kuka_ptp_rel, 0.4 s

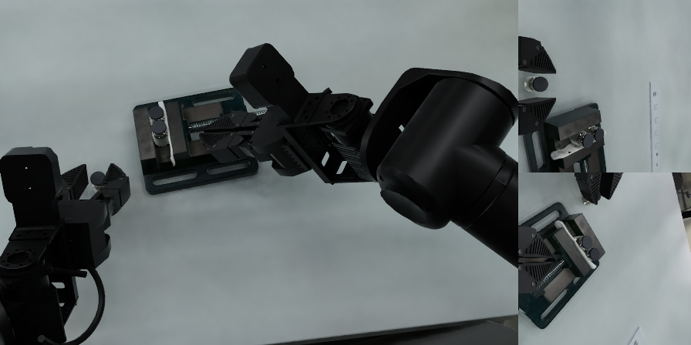R joints -43 -26 50 -92 -38 51 14, 566 39 47, 41 61 -68, 83 -56 1, 5. L joints -60 63 -92 -115 90 3 49, 529 189 41, 76 -7 -65, -9 -100 0, 31. Camera 157 28 771, 44 -5 -90, -12 -99 0

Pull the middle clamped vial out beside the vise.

R: GRIP(3.5)
L: PTP_REL {A1 -5.19, A2 -3.18, A3 3.03, A4 -1.18, A5 5.93, A6 5.26, A7 4.82}
L: GRIP(31.3)
